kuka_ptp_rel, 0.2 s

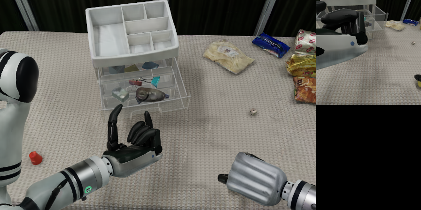R joints 30 -74 -15 -99 -105 59 -58, 261 -193 47, 14 -3 -99, 25 97 0, 52, tips -25 96 120, -41 139 139, -36 84 80, -50 86 65, -64 81 48. L joints -85 -105 32 -123 44 105 175, 345 65 191, 98 13 13, 18 -77 -61, 63, tips -1 89 129, 15 139 148, 18 85 84, 34 85 74, 52 85 66. Camera 2 -1 712, 57 2 -82, 5 -100 1

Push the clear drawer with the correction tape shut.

R: PTP_REL {A1 -0.76, A2 -3.75, A3 0.03, A4 4.93, A5 -0.30, A6 0.25, A7 1.20}
R: GRIP(58.6)
L: PTP_REL {A1 -0.80, A2 0.85, A3 -5.59, A4 0.99, A5 -6.60, A6 -2.09, A7 -0.49}
L: GRIP(70.4)
L: SET_index({index_x -0.1, index_y 1.1, index_z 0.1})
